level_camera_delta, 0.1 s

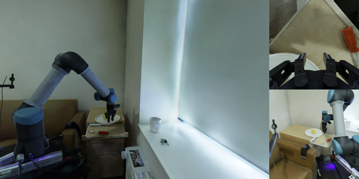R -222 459 1214, 0 100 -1, -54 -1 -84, 42. Camera 549, 0 13 99, 100 -2 0

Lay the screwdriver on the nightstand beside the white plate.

R485502441501475500501
